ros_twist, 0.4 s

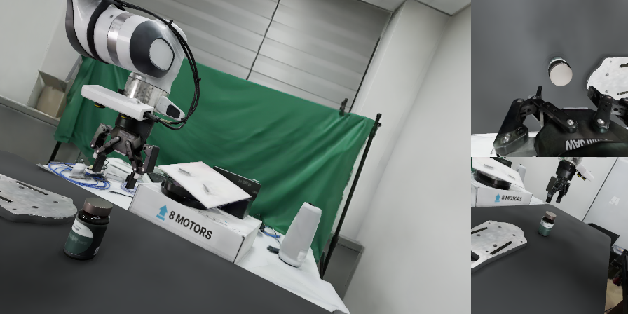R 597 -23 168, 0 0 -100, 4 100 0, 88. Camera 82 -362 327, 98 21 -2, 20 -90 38

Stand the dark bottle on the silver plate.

twist: {linear: {x: -0.009, y: -0.001, z: -0.090}, angular: {x: 0.00, y: 0.00, z: 0.00}}
gripper: {position: 0.088}
